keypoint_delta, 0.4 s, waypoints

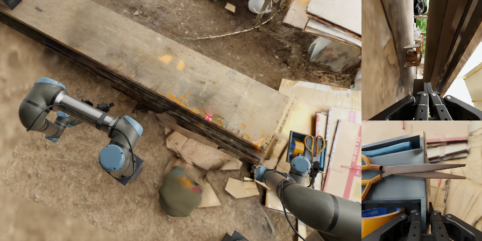R 667 1343 170, 39 92 9, -32 23 -92, 14. L -464 1451 589, 91 -7 41, -7 -100 -3, 1. Camera 1545, 0 95 31, 100 0 0

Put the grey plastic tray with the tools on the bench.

R469367578494504493504498517 L500500500500504500500495500
